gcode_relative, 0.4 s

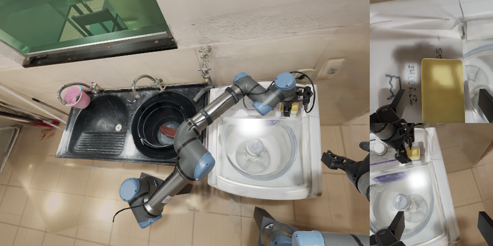R 370 -434 438, 50 2 -87, 0 -100 -2, 87. L 671 -307 91, 10 -25 -96, -99 -8 -8, 88. Camera 192 -156 1120, 23 35 -91, 30 -91 -28

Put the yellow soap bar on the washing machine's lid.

T2 G91 G1 X0.1 Y-0.8 Z-5.8 A0.1 B0.1 C-0.1 S87.6
